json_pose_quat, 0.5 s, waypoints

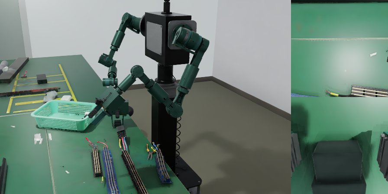R 288 -86 31, 0 -1 -100, 96 -28 0, 62. L 557 461 343, 74 0 -67, -2 -100 -2, 80. Base. Camera 795 1722 907, -34 -87 -34, -93 37 0
{"right": {"position": [0.288, -0.086, 0.031], "rotation": [0.003, 0.800, 0.600, -0.003], "gripper": 0.062}, "left": {"position": [0.557, 0.461, 0.343], "rotation": [0.005, -0.914, 0.016, -0.406], "gripper": 0.080}, "base": [0.000, 0.000, 0.000]}

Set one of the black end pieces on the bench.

{"right": {"position": [0.292, -0.082, 0.110], "rotation": [-0.001, 0.802, 0.597, 0.000]}}
